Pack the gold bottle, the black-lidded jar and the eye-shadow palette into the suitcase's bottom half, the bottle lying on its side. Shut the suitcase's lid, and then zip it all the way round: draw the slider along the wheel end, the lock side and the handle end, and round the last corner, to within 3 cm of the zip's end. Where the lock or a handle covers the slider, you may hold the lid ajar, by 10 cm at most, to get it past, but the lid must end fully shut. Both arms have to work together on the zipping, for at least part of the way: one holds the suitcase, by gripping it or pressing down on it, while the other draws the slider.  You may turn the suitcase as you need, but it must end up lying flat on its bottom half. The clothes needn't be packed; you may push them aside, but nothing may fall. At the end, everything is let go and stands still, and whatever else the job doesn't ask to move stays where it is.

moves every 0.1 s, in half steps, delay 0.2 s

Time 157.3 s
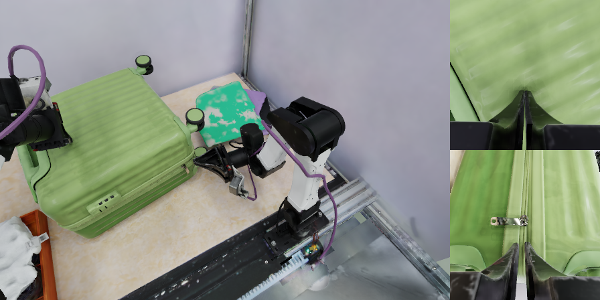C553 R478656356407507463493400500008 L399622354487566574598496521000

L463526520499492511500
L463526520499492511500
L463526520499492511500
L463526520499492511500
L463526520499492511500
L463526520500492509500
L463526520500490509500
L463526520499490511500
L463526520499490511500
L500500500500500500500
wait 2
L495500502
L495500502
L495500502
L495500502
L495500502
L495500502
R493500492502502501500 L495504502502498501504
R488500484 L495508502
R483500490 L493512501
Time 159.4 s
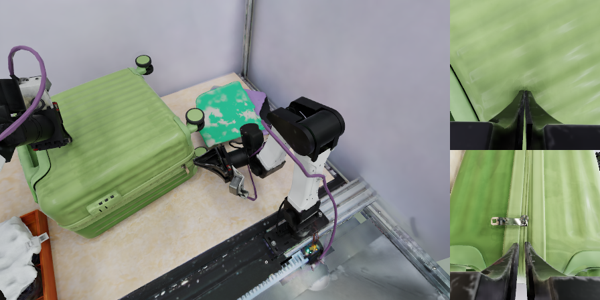C553 R477656356407507463493400500008 L398622355487566574598496520000

R485500503502506501500 L495516502
R489502515500510500500 L494518503
R491502520500510500500 L495522502
R492496518502508501500 L494524503
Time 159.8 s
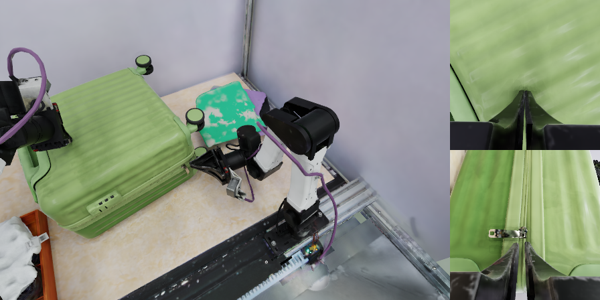C553 R475656353408506461494400499008 L398622355487564576598496520000

R494494515503508502500 L495526502
R496494511504506500500 L495526502493498501500
R499496511503506499500 L495526502493498501500
R499498511503506499500 L495524502493498501500
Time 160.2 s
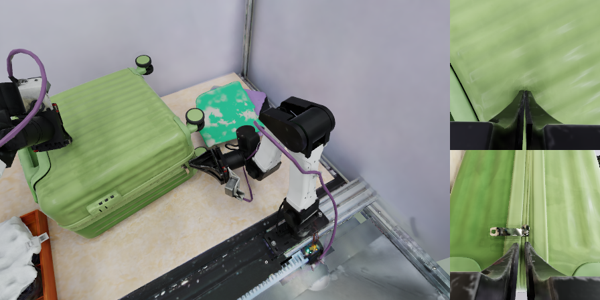C553 R474657354408506462494400500008 L398622355487563576598496520000

R499496511504506500500 L494524503493498501500
R499496511504506500500 L492526502493498501500
R500494509503506502500 L492524502493498501500
R500494509503506502500 L492526502493498501500
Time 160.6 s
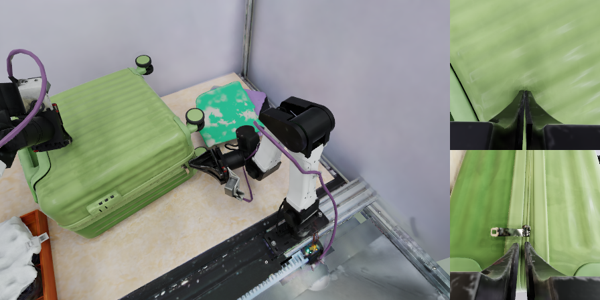C553 R474657354408506462493400500008 L398622355487563576598496520000

R498494508 L494526503493498501500
R498494508 L494524503493498501500
R499494506 L494524503493498501500
R499494506 L492526502493498501500
R501496507 L492524502493498501500
R501496507 L492526502493498501500
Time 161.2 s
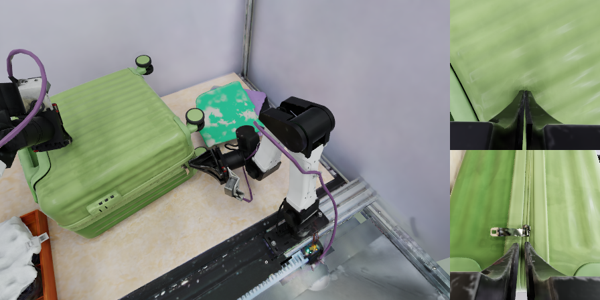C553 R474657354408506462493400501008 L398622355487563576598496520000

R501496507 L494526503493498501500
R499496506 L492524502493498501500
R499496506 L492526502493498501500
R499496506 L492524502493498501500
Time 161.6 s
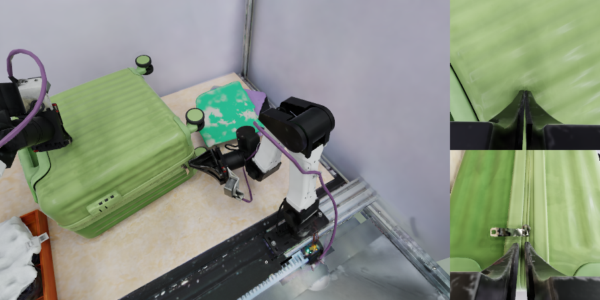C553 R474657354407506463493400501008 L398622355487563576598496520000

R499496506 L494526503493498501500
R499496506 L495526502493498501500
R500496504 L494524503493498501500
R500498504 L492526502493498501500
L492526502493498501500
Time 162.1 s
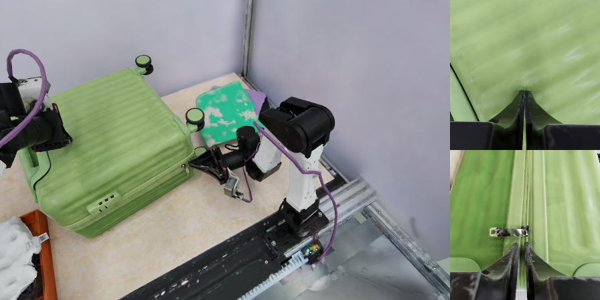C553 R474657354407506463494400500008 L398622355487563577598496520000

L492526502493498501500
R504500498 L493526501493498501500
R509500492 L493526501493498501500
R509502492 L493526501493498501500
R508502493 L495526502493498501500
R504504493 L495526502493498501500
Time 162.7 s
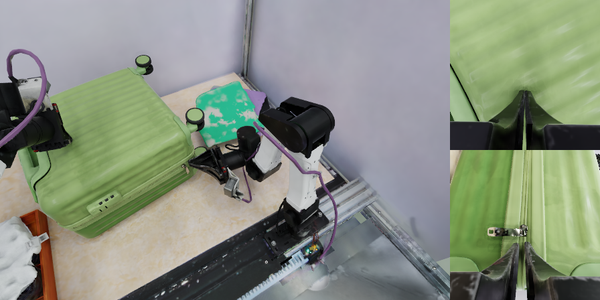C553 R474656355407506464495400499008 L398622355487563577598496520000

R499504493 L492526502493498501500
R497504489 L492526502493498501500
R494504487 L492526502493498501500
R492504486 L495526502493498501500
R488504484 L493526501493498501500
R488506484496498495500 L493526501493498501500
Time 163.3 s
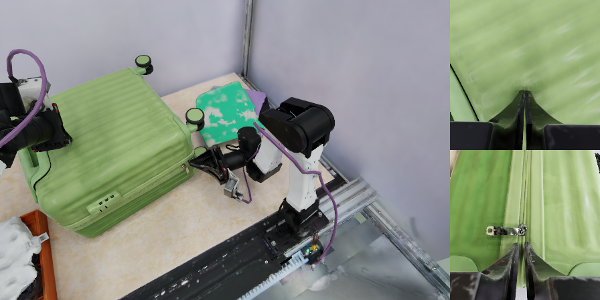C553 R474656355407505465495400497008 L398622355487563577598496520000

R488510484494498494500 L492526502493498501500
R489512487492498493500 L493526501493498501500
R487512486492498493500 L493526501493498501500
R487512486491498495500 L493526501493498501500
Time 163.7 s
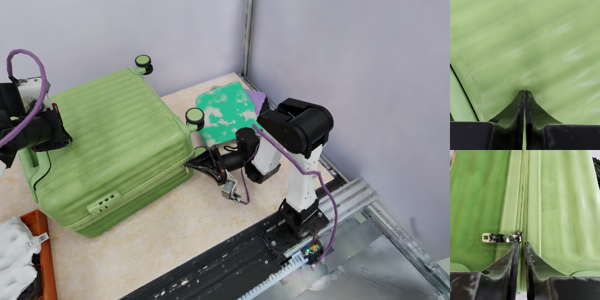C553 R472655353407505464496400495008 L398622355487563577598496520000

R485512487490500494500 L493526501493498501500
R481514485490500494500 L493524501493498501500
R479516484491500492500 L493526501491498500500
R474518481491498492500 L493526501491498500500
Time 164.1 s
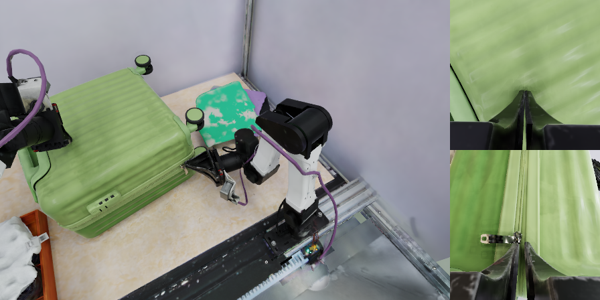C553 R471655352407505465497400495008 L398622355487563577598496520000

R472520480491498492500 L493526501491498500500
R469520478489498491500 L495526502491498500500
R469522478489498491500 L495526502491498500500
R465522476487496490500 L493526501491498500500
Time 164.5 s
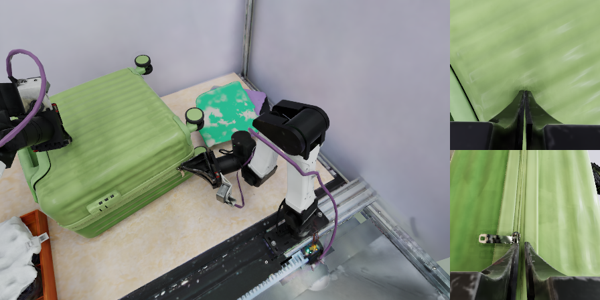C553 R468654350407505465497400494008 L398622355487563577598496520000

R464522475487496490500 L493524501491498500500
R462522474487494490500 L493526501491498500500
R460520473488494489500 L495526502491498500500
R460520473488494489500 L495526502491498500500
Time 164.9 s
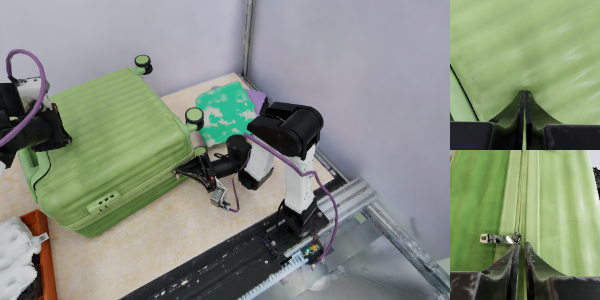C553 R465655347406505465497400494008 L398622355487563577598496520000

R459520472488494489500 L495524502491498500500
R458520469487492490500 L493526501491498500500
R457520466489490491500 L496526500491498500500
R460518466489490491500 L496526500491498500500
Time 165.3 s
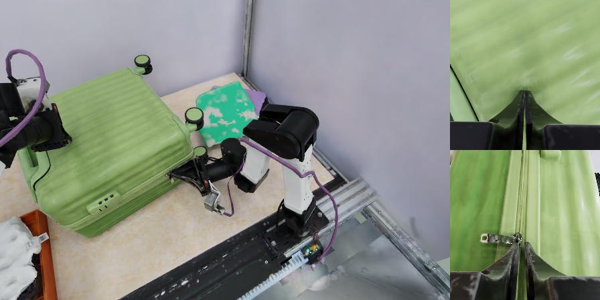C553 R461655344406505465496400494008 L398622355487563577598496520000

R462518465490490490500 L496526500491498500500
R469514466491488492500 L496526500491498500500
R471514465491486492500 L496526500491498500500
R478516469491486492500 L496526500491498500500
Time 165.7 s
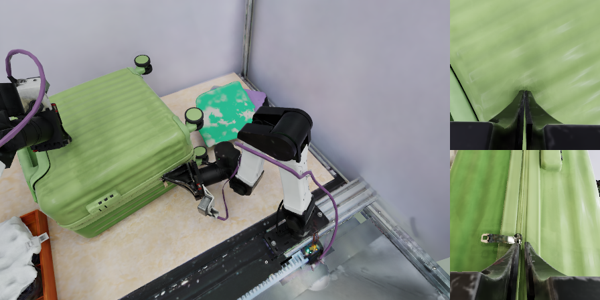C553 R456655341407505464497400494008 L398622355487563577598496520000

R484516475489486491500 L496526500491498500500
R488516477490488490500 L496526500491498500500
R490516478490488490500 L496526500491498500500
R490516478492488491500 L496526500491498500500
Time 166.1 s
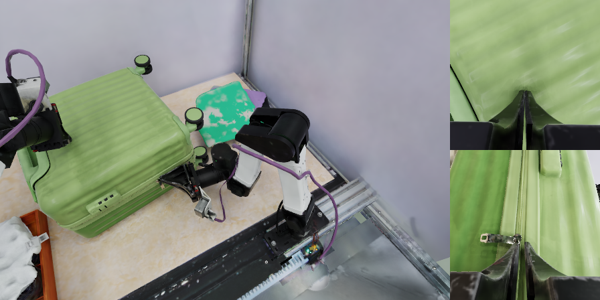C553 R455655340407505464497400494008 L398622355487563577598496520000

R490516478492488491500 L496526500491498500500
R490516478492488491500 L496526500491498500500
R490516478492488491500 L496526500491498500500
R490516478492488491500 L496526500491498500500
R490516478492488491500 L496526500491498500500
R490516478492488491500 L496526500491498500500
R490516481492488491500 L496524500491498500500
R490516481492488491500 L496526500491498500500
R492516482492488491500 L496526500491498500500
R492516482492488491500 L496526500491498500500
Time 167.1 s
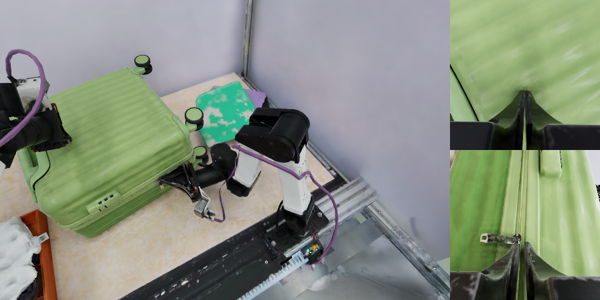C553 R454655339407505463497400494008 L398622355487563577598496520000

R492516482491488492500 L496526500491498500500
R492516482491488492500 L496526500491498500500
R492516482491488492500 L496526500491498500500
R492516482492488491500 L496526500491498500500
R494516483492490491500 L496526500491498500500
R494516483492490491500 L496526500491498500500
R494516483492490491500 L496526500491498500500
R495516484492490491500 L496524500491498500500
R499514486492490491500 L496526500491498500500
R502514488492490491500 L496526500491498500500
R508514491492490491500 L496526500491498500500
R513514494492490491500 L496526500491498500500
R517512494492490491500 L496526500491498500500
R518512492492488491500 L496526500491498500500
R520512493492488491500 L496526500491498500500
R518514492492490491500 L496526500491498500500
R517514491492490491500 L496526500491498500500
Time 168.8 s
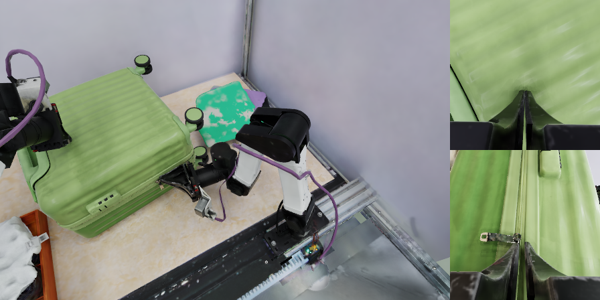C553 R455655340408505462497400495008 L398622355487563577598496520000

R510516490492492491500 L496526500491498500500
R506516490492494491500 L496526500491498500500
R502516488492494491500 L496526500491498500500
R499516486492494491500 L496524500491498500500
R498516487492494491500 L496526500491498500500
R495516484492494491500 L496526500491498500500
R493518484492496491500 L496526500491498500500
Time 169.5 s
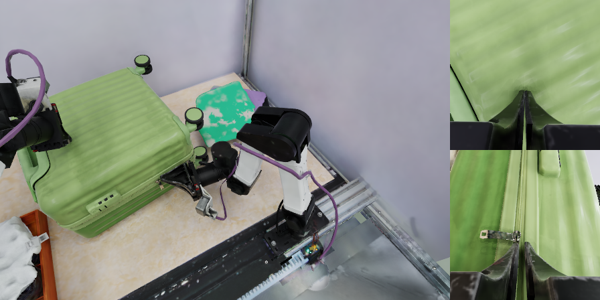C553 R455655340408505462497400495008 L398622355487563577598496520000

R490518485492496491500 L496526500491498500500
R487520486492498491500 L496526500491498500500
R484520484490498490500 L496526500491498500500
R475522479490498490500 L496524500491498500500
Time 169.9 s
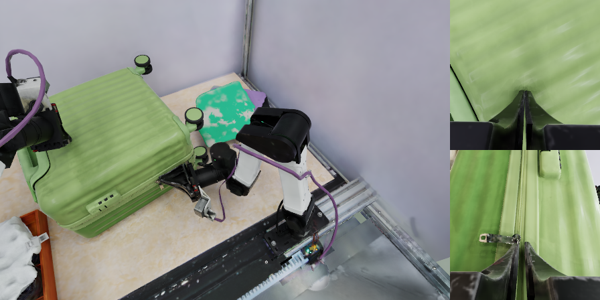C553 R454655339407505463496400495008 L398622355487563577598496520000

R471522474490498490500 L496526500491498500500
R466522471490498490500 L496526500491498500500
R466522471490498490500 L496524500491498500500
R466524471490498490500 L496524500491498500500
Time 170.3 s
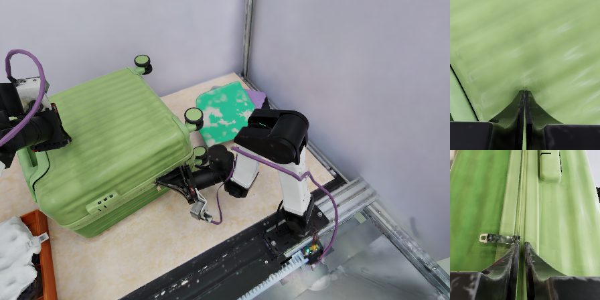C553 R452655337407505464496400495008 L398622355487563577598496520000

R466524471491496488500 L497524501491498500500
R464526470491496488500 L498524499491498500500
R464526470491498488500 L498524499491498500500
R462528469491498488500 L498524499491498500500
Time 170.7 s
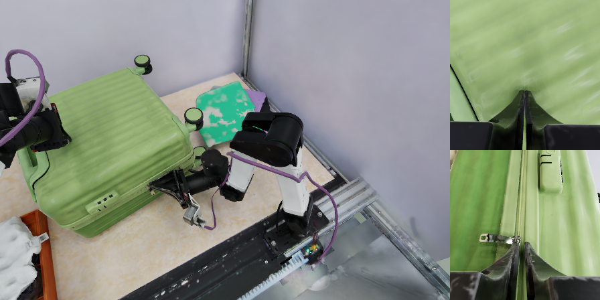C553 R448655334407505465496400495008 L398622355487563577598496520000

R462528469491498488500 L498524499491498500500
R462530469491498488500 L498524499491498500500
R461530467492496486500 L498524499491498500500
R461528464492496486500 L498524499491498500500
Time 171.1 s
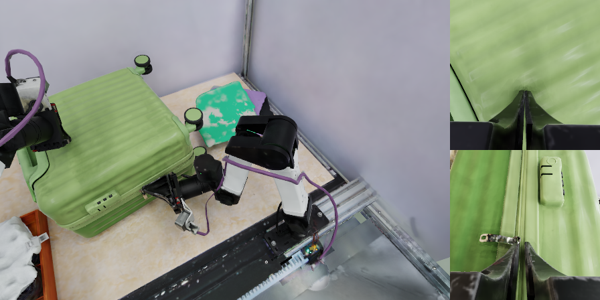C553 R443655331406505465496400495008 L397622355487563577598496520000

R462526462492494486500 L498524499491498500500
R466524462493492489500 L498524499491498500500
R469522462493490489500 L500524500491498500500
R475518463493490492500 L501524498491498500500
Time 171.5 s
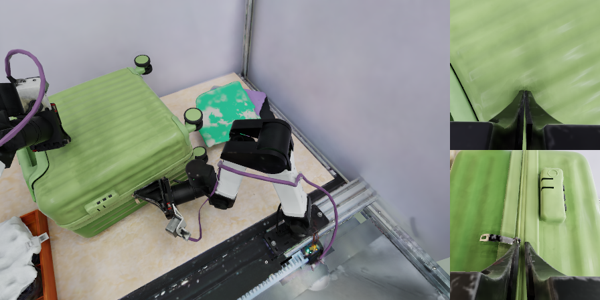C553 R438655327406506466496400495008 L397622355487562577598496520000

R479514465493488492500 L501526498491498500500
R487514470495488493500 L501524498491498500500
R492516474495488493500 L499526497491498500500
R495516476495488493500 L499524497491498500500
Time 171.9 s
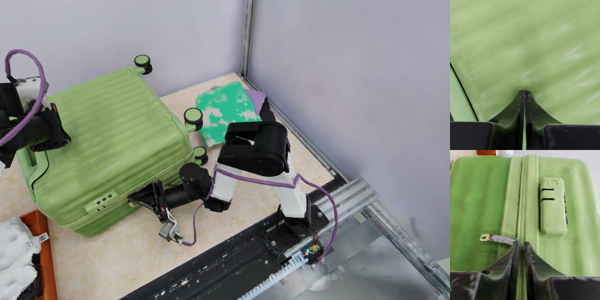C553 R435655324406506466496400495008 L397622355486562577598496520000

R495516476494488494500 L499524497491498500500
R495516476494488494500 L498524499491498500500
R495516476494488494500 L501524498491498500500
R498514478495488493500 L501524498491498500500
R501514482495490493500 L501524498491498500500
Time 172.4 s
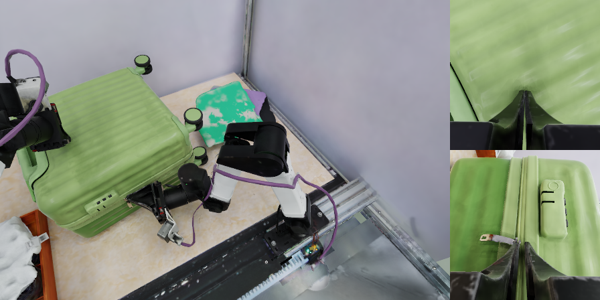C553 R434655324406506466496400496008 L397622355486562577598496520000

R503514486497492494500 L499526497491498500500
R503514486497492494500 L501524498491498500500
R505514487498494495500 L498524499491498500500
R505514487498494495500 L501526498491498500500
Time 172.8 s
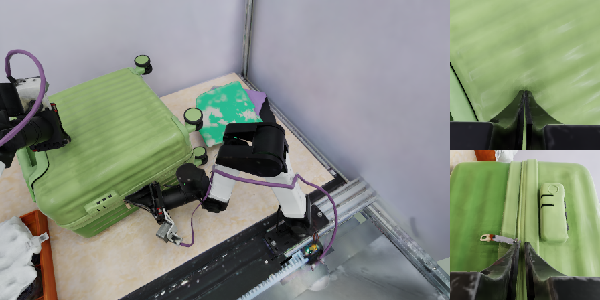C553 R433655323407505465495400497008 L397622355486562577598496520000

R506514490498494495500 L501526498491498500500
R506512490498494495500 L501524498491498500500
R505510491 L498526499491498500500
R503504499 L499524497491498500500
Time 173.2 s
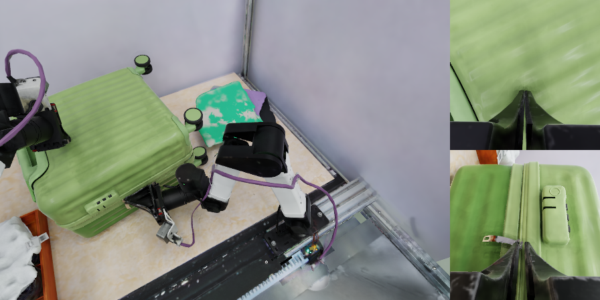C553 R433656322408507462494400498008 L397622355486562577598496520000

R502502504 L501524498491498500500
R502502504 L501524498491498500500
R502502504 L501524498491498500500
R502502504 L498524499491498500500
R502502504 L499524497491498500500
R502502504 L501524498491498500500
R502502504 L501524498491498500500
R502502504 L501526498491498500500
R502502504 L501524498491498500500
R503502506 L501524498491498500500
R506502510 L500524500491498500500
R507502511 L498524499491498500500
R508500514 L501524498491498500500
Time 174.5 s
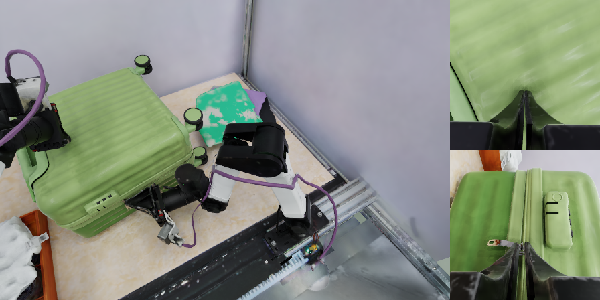C553 R433657321408507461493400498008 L397622355486562577598496520000

R500498516502504501500 L499524497491498500500
R494498515502506501500 L499524497491498500500
R490496510 L501524498491498500500
R487496511502506501500 L501524498491498500500
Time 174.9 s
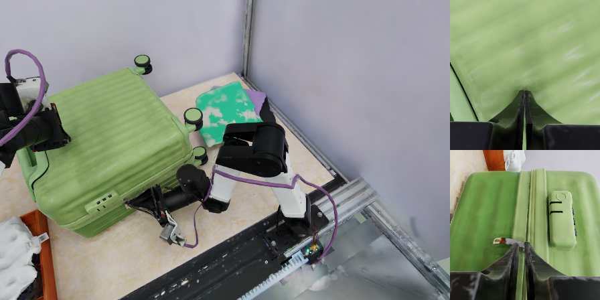C553 R434658321408509461491400498008 L397622355486562577598496520000

R484494507501506503500 L501526498491498500500
R481492505502506504500 L501524498491498500500
R475490504502508505500 L501524498491498500500
R472486505502510505500 L501524498491498500500
